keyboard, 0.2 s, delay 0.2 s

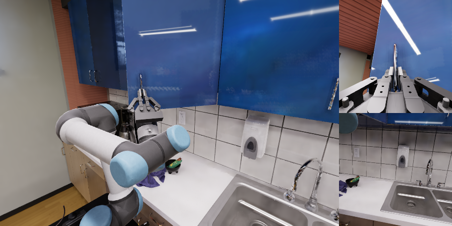R -112 104 655, -21 -71 67, 95 1 30, 8. Camera 751, 0 27 96, 100 0 0

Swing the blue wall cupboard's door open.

> d5 s11 q2 x8
